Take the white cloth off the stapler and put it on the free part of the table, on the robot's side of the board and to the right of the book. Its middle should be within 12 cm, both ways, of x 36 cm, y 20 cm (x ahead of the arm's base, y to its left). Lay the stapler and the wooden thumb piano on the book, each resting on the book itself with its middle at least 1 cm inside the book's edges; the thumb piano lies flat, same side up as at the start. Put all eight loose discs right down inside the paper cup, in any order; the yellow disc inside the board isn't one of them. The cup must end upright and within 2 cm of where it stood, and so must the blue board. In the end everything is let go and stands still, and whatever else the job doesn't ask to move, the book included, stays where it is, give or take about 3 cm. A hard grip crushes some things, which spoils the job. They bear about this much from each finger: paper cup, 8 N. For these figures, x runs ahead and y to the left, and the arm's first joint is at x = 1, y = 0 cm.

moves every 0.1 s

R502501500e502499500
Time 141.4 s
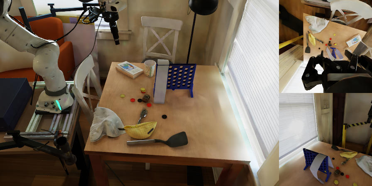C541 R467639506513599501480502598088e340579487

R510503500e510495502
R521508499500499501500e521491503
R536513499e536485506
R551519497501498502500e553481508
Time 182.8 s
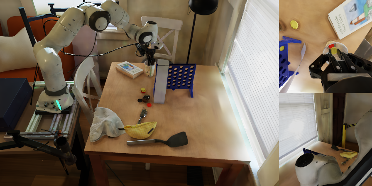C541 R517737595500600500470500595030e435613531

R500500499500500500514
R500500499500500500507
R499500499500500500507
hold
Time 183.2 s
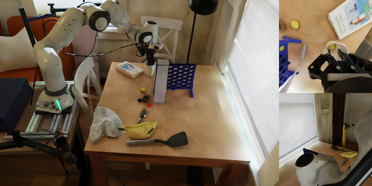C541 R517737595500600500470500595037e435613531

hold
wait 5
R499491500
R499482500
R499470500
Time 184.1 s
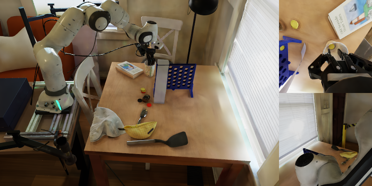C541 R517736595500600500470500595037e434613531

R499458499
R489449489499501501500
R480444479499502501500
R470459467499503502500
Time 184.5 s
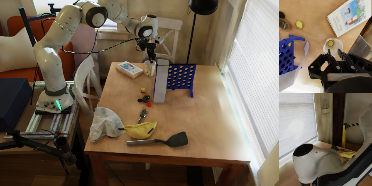C541 R518724595502600501470499596037e431607529

R462475457498504502500
R459488454498504502500
R459497453499505501500
R459501455500506500500
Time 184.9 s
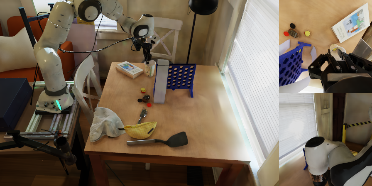C541 R509722584500600500473500596037e425597523

R462501457500506500500
R464502456500507500506
R467502455500508500506
R470502458500508499500
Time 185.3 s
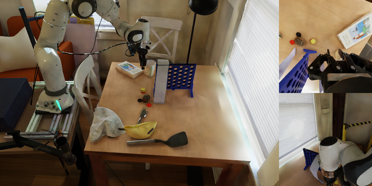C541 R501725572499600499477500597043e421591519

R477504456500508499500
R482505454500507499500
R486505456501507499500
R491505454501506499500
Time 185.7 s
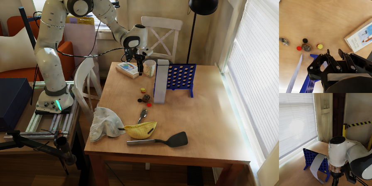C541 R497729559499600499484501599043e419588515

R493505454501505499500
R495504456501504499500
R496504456501503500500
R497505456501503500500
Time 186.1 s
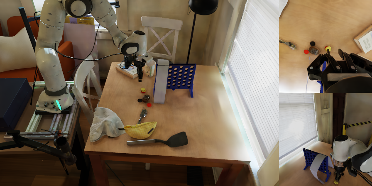C541 R497733545499600499488501599043e420587511

R498505458501503499500
R498506458501504499505
R498507457501504499505
R498507460501503500500
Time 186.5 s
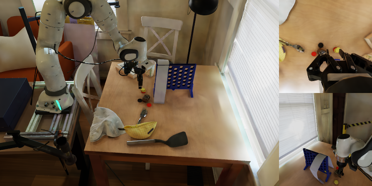C541 R497737532499600499493501600048e421588507

R499511465501502500500
R500514472501502499500
R500516479
R500517485
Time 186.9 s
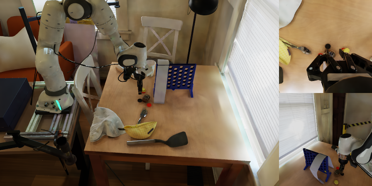C541 R497740522500600500496500600048e423588505

R501516488
R501511493
R502509495
R502508497
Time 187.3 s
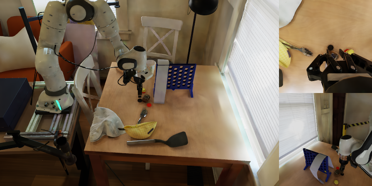C541 R497744520500600500496500600048e426590504

R502508498
R502509497
R502510497
R503510497
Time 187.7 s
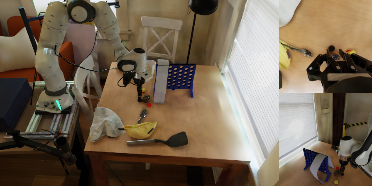C541 R497746518500600500496500600048e427591504

R503507499
R503504500
R504502501
R504501502
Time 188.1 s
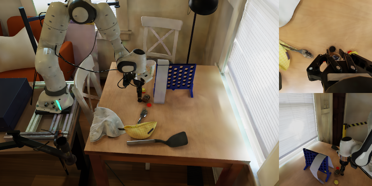C541 R497748518500600500496500600048e428592504

R504500502
R504500502
R504501502
R503501502
R502501502
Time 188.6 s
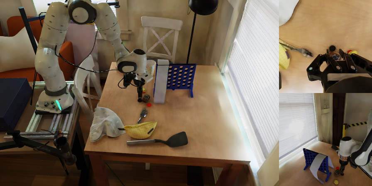C541 R497748518500600500495500600048e428592504

R501501502
hold
hold
hold
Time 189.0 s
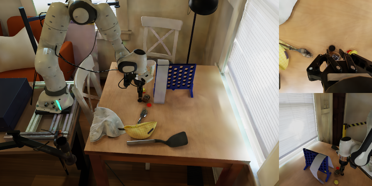C541 R498748518500600500495500600048e429593504

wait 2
R501507500
R503515501
R503520501
R503523501
R501519500
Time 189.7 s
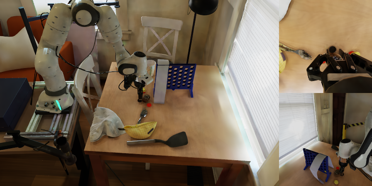C541 R498753518500600500495500600048e431595505

R499514500
R499507500
R500503500
hold
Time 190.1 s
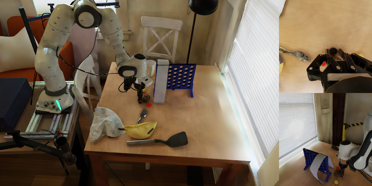C541 R498755518500600500495500600048e433597505

hold
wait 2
R500499500500500500463
R500500500500500500463
R500500500500500500467
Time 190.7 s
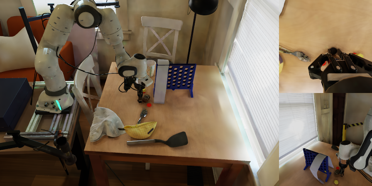C541 R498755518500600500495500600033e433597505

R500500500500500500475
R499500500500500500481
R499500500499500500481
R499500500499500500481
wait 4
R497490500
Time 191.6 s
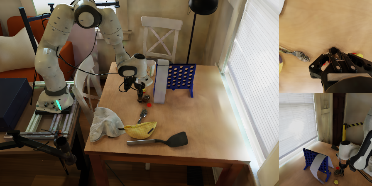C541 R498755519500600500495500600031e433597505

R494480499
R495461506
R496444514
R494438530500500501490
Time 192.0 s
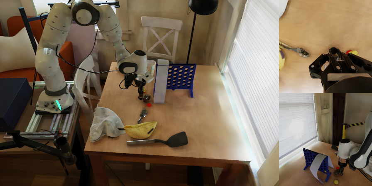C541 R499749522501600500494500600031e429594506

R491439542500499502490
R488452547500498502490
R487465547499497502490
R488475541499498502490
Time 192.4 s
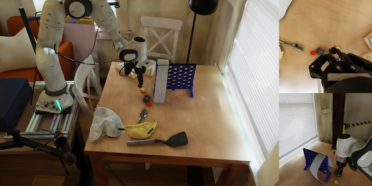C541 R498736537501600501490499599031e421587509

R491480539498498502490
R494481539498498501490
R496481537498498501490
R497480538498498501490
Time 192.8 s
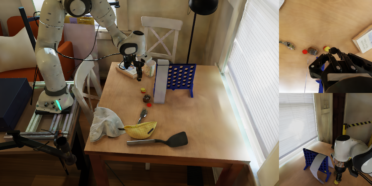C541 R496732550501600502486498599031e419587512

R498479539498498501490
R499479537498498501490
R503479538497497501490
R506480538497497501490
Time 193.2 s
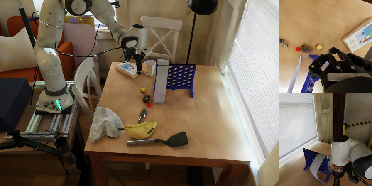C541 R495727563500600502482498598031e417587515

R509482537497497500490
R517485536497497500490
R524488534497496501490
R529490532497497501490
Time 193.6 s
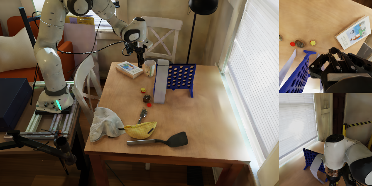C541 R499721575501600503477498597031e418589518

R533493532497497501490
R535496534497497501490
R534498533497496501490
R535503534497496501490
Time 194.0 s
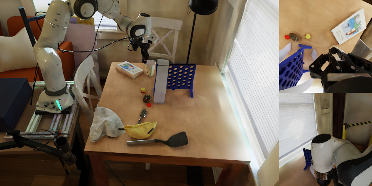C541 R507719585500600502474498597031e423594523

R536507535497495500490
R531509528497496500490
R525519521497497500490
R520527513497498501490
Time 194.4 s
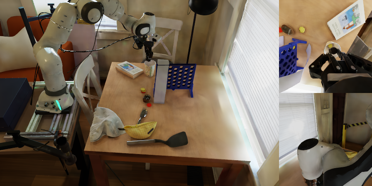C541 R514722594500600502471498596031e428602528

R515524506497498501490
R511524502497499501490
R508521500
R507517499
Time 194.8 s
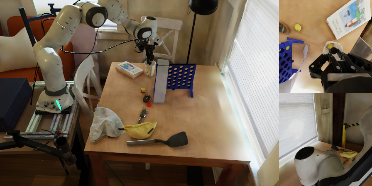C541 R515730596499600501471498596031e432608530

R507514498
R507512498
R507510498
R507507499
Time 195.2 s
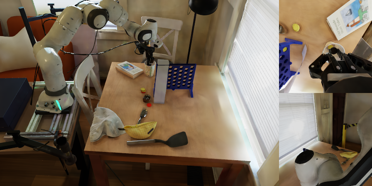C541 R515734595498600501471499596031e433611531

R507507498
R507508498
R507509498
R507509498
